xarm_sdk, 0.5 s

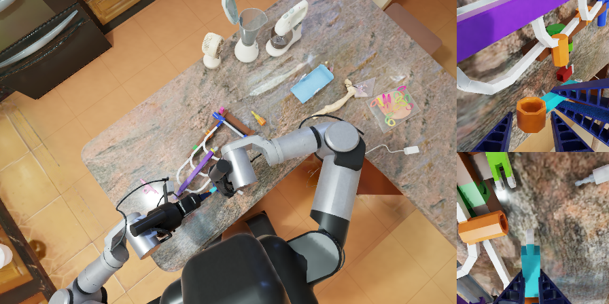R 257 -52 73, -5 25 -97, -99 -17 0, 14. L 247 -7 74, 12 -71 -69, 12 -68 72, 39. Camera 223 -84 960, 15 -7 -99, -43 -90 0
right.set_servo_cartesian([257.1, -52.1, 72.9, 179.9, 14.7, -80.1])
right.set_gripper_position(112)
left.set_servo_cartesian([247.1, -6.6, 73.8, 133.8, 0.3, 10.0])
left.set_gripper_position(319)

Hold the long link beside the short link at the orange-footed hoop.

right.set_servo_cartesian([256.9, -52.0, 72.8, 179.8, 14.8, -80.0])
right.set_gripper_position(0)
left.set_servo_cartesian([246.7, -7.4, 72.5, 133.8, 0.4, 9.9])
left.set_gripper_position(0)
